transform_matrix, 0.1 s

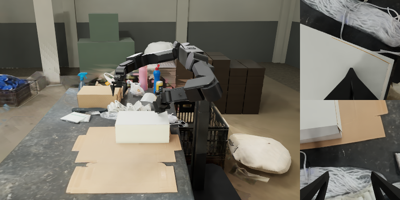R 514 45 198, 14 53 -83, 97 -25 0, 69. L 259 256 142, 17 -59 -79, -96 -26 -1, 0. Camera 484 1844 811, -10 -93 -34, -99 11 0
right matrix: 0.206 0.968 0.140 0.514 0.808 -0.249 0.534 0.045 0.552 0.003 -0.834 0.198; gripper: 0.069
left matrix: 0.203 -0.964 0.169 0.259 -0.766 -0.264 -0.586 0.256 0.610 -0.010 -0.793 0.142; gripper: 0.000

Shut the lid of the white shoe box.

right matrix: 0.204 0.969 0.140 0.514 0.808 -0.248 0.534 0.045 0.552 0.004 -0.834 0.198; gripper: 0.070
left matrix: 0.215 -0.965 0.152 0.254 -0.767 -0.264 -0.585 0.252 0.605 0.010 -0.797 0.130
